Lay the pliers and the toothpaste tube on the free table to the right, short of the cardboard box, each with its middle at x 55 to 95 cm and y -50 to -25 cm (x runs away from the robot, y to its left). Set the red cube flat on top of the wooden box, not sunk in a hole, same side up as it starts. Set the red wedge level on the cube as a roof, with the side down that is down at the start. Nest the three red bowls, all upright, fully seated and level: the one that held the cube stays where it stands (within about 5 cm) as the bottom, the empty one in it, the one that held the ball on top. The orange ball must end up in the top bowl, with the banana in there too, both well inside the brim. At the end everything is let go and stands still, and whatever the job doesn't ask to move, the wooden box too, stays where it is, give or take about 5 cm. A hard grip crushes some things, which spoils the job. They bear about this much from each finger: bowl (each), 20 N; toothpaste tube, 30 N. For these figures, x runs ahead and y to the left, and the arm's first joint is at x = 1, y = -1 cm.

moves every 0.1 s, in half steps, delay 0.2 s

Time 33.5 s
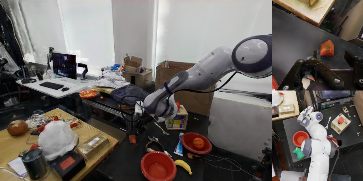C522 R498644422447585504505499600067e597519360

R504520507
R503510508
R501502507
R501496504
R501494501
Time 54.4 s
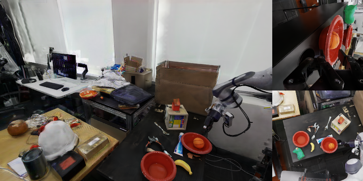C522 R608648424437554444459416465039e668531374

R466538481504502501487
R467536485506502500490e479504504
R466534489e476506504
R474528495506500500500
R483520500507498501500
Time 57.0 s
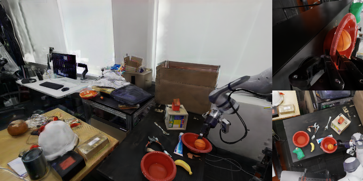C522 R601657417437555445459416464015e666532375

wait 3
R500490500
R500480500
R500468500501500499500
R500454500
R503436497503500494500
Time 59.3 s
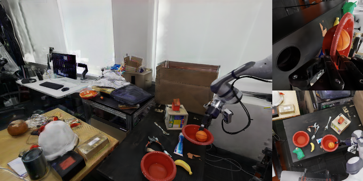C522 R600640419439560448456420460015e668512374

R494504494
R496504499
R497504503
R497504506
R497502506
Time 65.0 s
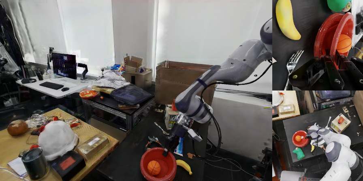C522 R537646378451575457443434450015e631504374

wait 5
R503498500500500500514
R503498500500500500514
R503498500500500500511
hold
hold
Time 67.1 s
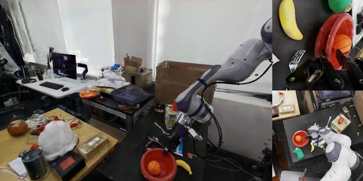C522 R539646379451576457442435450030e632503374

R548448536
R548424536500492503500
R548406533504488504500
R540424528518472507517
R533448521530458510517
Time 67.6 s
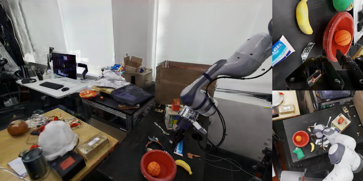C522 R547640388451577459441436451030e637498374

R527474521544438512515
R526494525552424512506
R529508536558414512500
R533516546562408511500
R533518549561402506500
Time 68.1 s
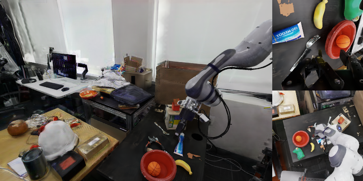C522 R554632394459584464463449423047e640489371

R530518552561398504500
R527516555557396499500
R526514559554394499500
R525516561549392495500
R526516562545392491500
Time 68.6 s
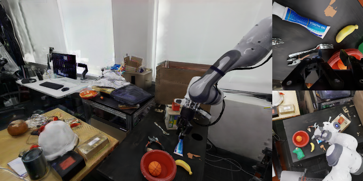C522 R561635401474593475513478403047e637487370

R525522561539394488500
R522526558535396487500
R516536552527408487500
R512548545521420487500
R503556534513442490500
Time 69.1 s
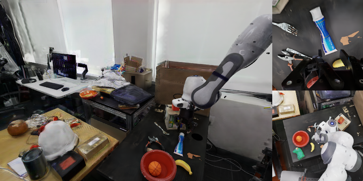C522 R569638411493600493573500432047e630486368

R496564524507460493500
R490556516503476497500
R487544513500484500500
R486532511501488501500
R486526511500490503500
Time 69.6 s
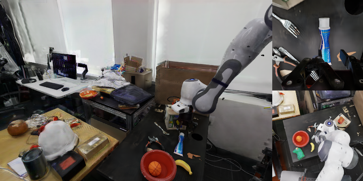C522 R572643415501600500589499455047e625489368

R487524510500492503500
R486524509500492503500
R486522506500494503500
R489518503
R493510501
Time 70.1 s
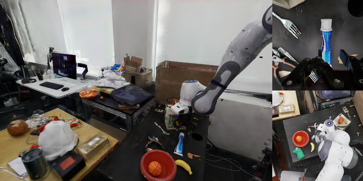C522 R571645416501600500590499457047e625490369

R497502503
hold
R501494501
R501494499
R503496497
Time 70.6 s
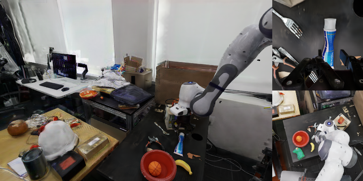C522 R570648417500600500591500459047e624493370

R503496497
R503496497
R503496497
R503496497
R503496497
R503496497
R503496497
R503496497
R503496497
R503496497
R501496499
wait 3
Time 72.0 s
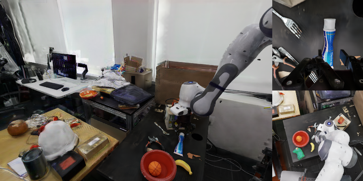C522 R570647417500600500591500459047e624493369

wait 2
R506516506
R513532510
R510546510
R504558507
R494562506
R489562509
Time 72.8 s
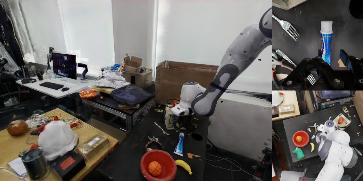C522 R572648417501600500591499458047e624493370

R487560513
R486558514
R486556514
R486554514
R487544513
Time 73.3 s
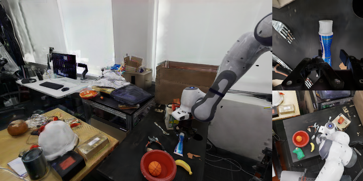C522 R573656416500600499590499457047e624499371

R487536513
R487528513503496500483
R490522513503496500483
R490520513501496499486
R490520510501498499495
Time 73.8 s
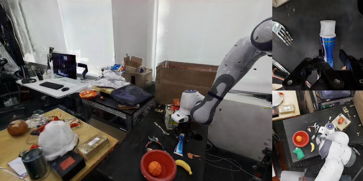C522 R573660416500600499590500457039e623503372

R493520507
R496516504
R497508503
hold
R501496501
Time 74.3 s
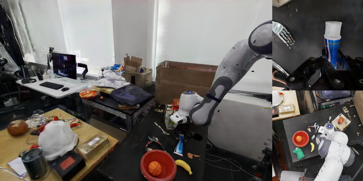C522 R572662418500600500591500458030e622505372

R503494500
R503496497
R504496496499500499495
R504496496499500499495
R504496496
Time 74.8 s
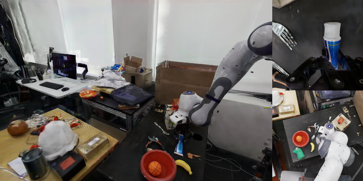C522 R571663418500600500591500458029e622506372

R504496496
R504496496
R504496496
R503496497
R501496496
R500496497
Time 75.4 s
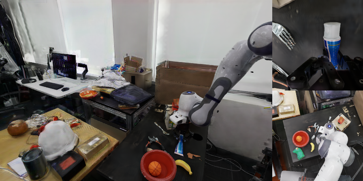C522 R572663418501600500591500458026e622506372

R500496497
R500496497
R500496497
R500496497
R499496499
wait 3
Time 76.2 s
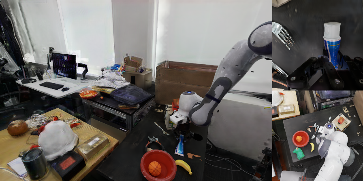C522 R572662418501600500591499458026e622506372

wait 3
R500484500
R500466500
R500436500
R503414500
R506414497
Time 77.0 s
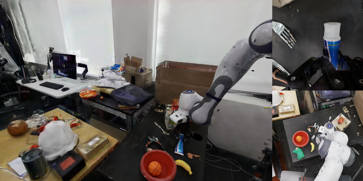C522 R571661418500600500591500459026e622505372

R508424494
R508450491
R507474490
R506492491
R503500494
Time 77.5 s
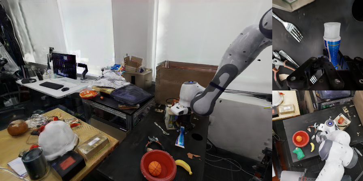C522 R571647419500600501591500459026e625493370

R500502497
hold
hold
hold
hold
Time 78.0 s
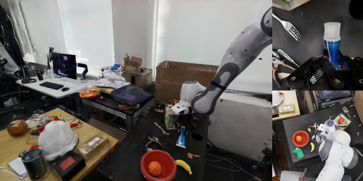C522 R572647418501600500591499458026e625492369

hold
hold
hold
R516496507500506500500
R533494510500514500500
R574492516500530500500
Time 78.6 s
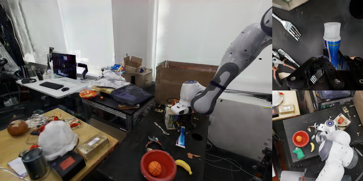C522 R572646417500600500591499458026e625492369

R608492519500546500500
R643492534501566499500
R662490546503580500500
R645488572506586500500
R623488589506586500500
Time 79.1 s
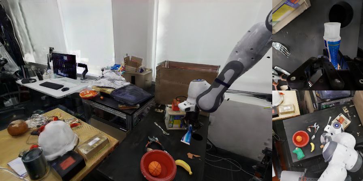C522 R588646422501600497578497438026e632490371

R579504597506572500500
R546522599506558500500
R521558582504540499500
R509592568503526497500
R505600547503516497500
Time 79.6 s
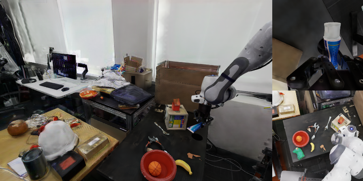C522 R609643437500600498546499411026e642490372

R503596537503510497500
R502576527503508497500
R500558525504506496500
R500544523504504496500
R500538520504504496500
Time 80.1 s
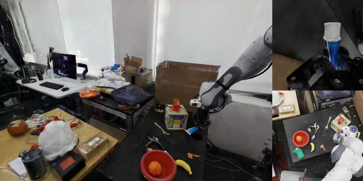C522 R610656443499600498537498407026e642503376

R502532516503504494500
R502526513503504494500
R503522511503504494500
R503518508503504494500
R504518507503504494500
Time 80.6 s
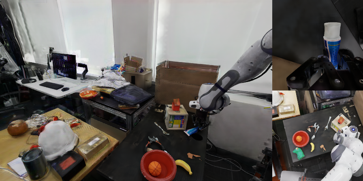C522 R610659445498600498537499407026e641507376

R504518507503504494500
R503516506
R500512506
R499506504
R501502504
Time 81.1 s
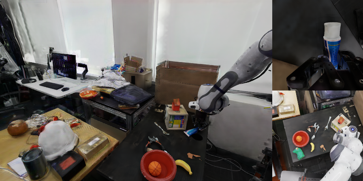C522 R610661446501600499535499406026e640509376

hold
hold
hold
hold
hold
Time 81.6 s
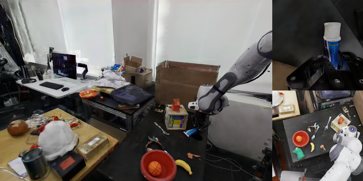C522 R610662446501600499535499406026e639510376

R499496499501498501509
R499492499501498501509
R499476499501498501507
R500460497
R500430494
R500402492
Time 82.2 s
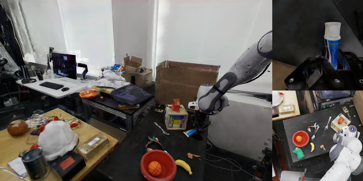C522 R610661447501600500535500406035e639509376

R495402465497506500500
R492408439494514500500
R482432390494530500517
R472450355494542500517
R457462326496552501514
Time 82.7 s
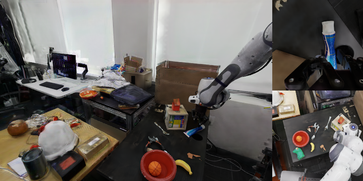C522 R609649447501600502531501405036e638499374

R450464314497558500505
R440462315499564499500
R434458321500566497500
R425456331500566497500
R416458340500566497500
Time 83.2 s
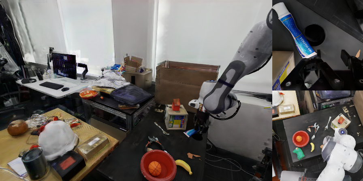C522 R599647423499600500502500400052e631487369

R407460352500566497500
R401462364500566497500
R403468379501562496500
R406472394503558497500
R424492415503548497500
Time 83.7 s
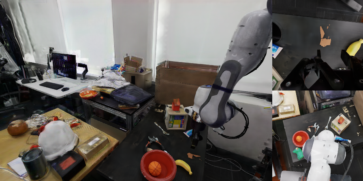C522 R579643394499600499460498408052e610479356

R441510431501540499500
R471524458501528499500
R493536482501518499500
R506534497501510499500
R509526506501506499500
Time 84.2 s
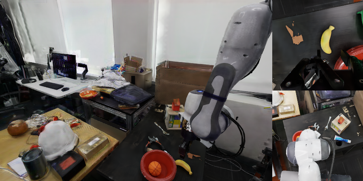C522 R561643376499600499435499424052e595478343

R506516506
R501508504
R499506501
R500506500
R501506499
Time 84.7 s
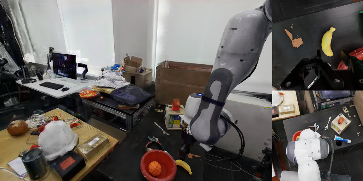C522 R562646376500600500433500426052e594481344

R500504497
hold
hold
hold
hold
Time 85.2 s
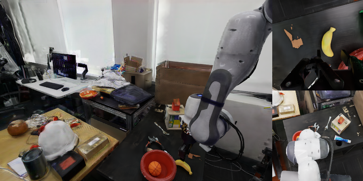C522 R562646376500600500432500427052e594481344

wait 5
R510510498
R517522497500502500500
R518542496
R517560497
R510562498
R503558503
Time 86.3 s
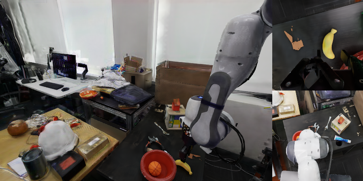C522 R563648376500600501432501427052e593483344

R497550503
R493540504
R492534503
R493530501
R494522500
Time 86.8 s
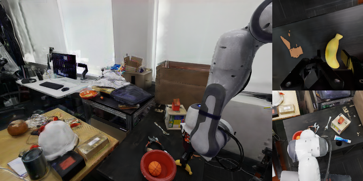C522 R565658376501600501431502427052e590491346

R494514500
R494508500
R494504500
R496502499497502503460
R496502496497502503460
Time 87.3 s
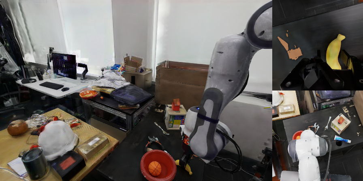C522 R565661376501600501431502427052e589494347

R496502496497502503460
R497502497497500503460
R499500499499500501470
R499500499499500501475
R499500499500500500475
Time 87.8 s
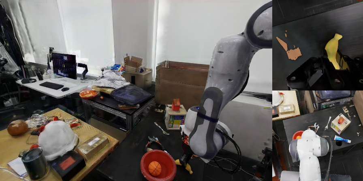C522 R565661376500600500431500428025e590495348

R499500499500498500475
hold
hold
hold
hold
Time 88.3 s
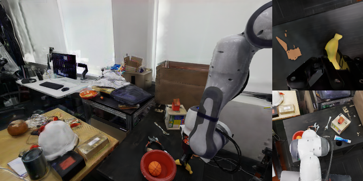C522 R565661376500600500431500428025e591494349

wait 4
R501484499
R501468499
R501434499
R501402499
R486386494
R472382489497496497490
R445398482496494496490
R423416481497492494490
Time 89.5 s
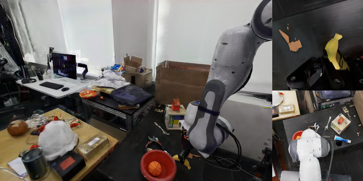C522 R561653377497600502431499427025e592488346

R402434483497492494490
R384448487497494494490
R390474493499498493490
R401496498499500493490
R435534504499502493490
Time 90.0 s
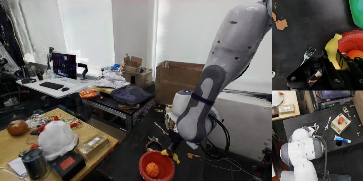C522 R543641374497600501437498422025e589481337

R460568509499502493490
R486576511499504493490
R499572513500506494490
R499554513500506494490
R497534514501506496490
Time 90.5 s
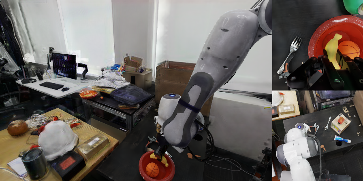C522 R531645373497600500439498420025e583487334

R496522513501506499490
R499516513501506499490
R500510511501506499490
R500506511501506499490
R500502511501506499490
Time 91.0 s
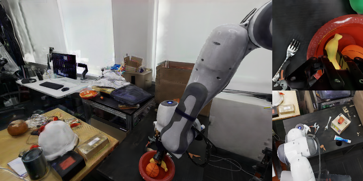C522 R531654373499600499440499420025e581494335

R500498511501506499490
R500498511501506499490
R502496510501506499490
R503498508
R503498506
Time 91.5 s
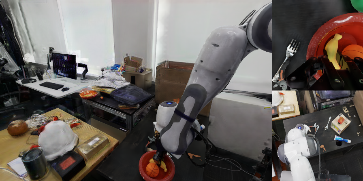C522 R531654374499600499439499421025e580495335

hold
hold
hold
hold
hold
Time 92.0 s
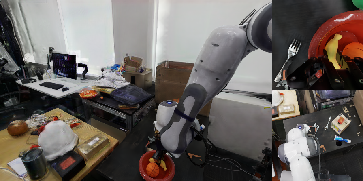C522 R531654375499600500437499422025e580495335

hold
hold
R501496499500500500514
R501494499500500500508
R501478499500500500508
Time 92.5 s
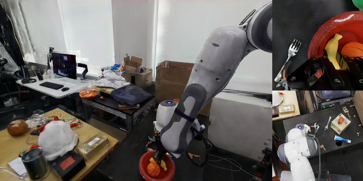C522 R531654375499600500437500422025e580495335

R501462499
R501434499
R503410494
R506404506
R509406514499504499500
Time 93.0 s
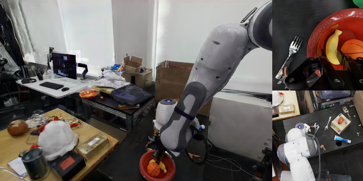C522 R530653376499600500438500422033e581494335

R510428541499508499518
R511450564499510499518
R504470599499514499516
R494484629497516500507
R485492653497518500500
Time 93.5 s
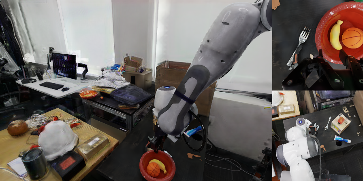C522 R529639384500600501435501424048e584486335

R478502669499520501500
R475514663499520501500
R472524652499518501500
R472542618497514503500
R471554592499510504500
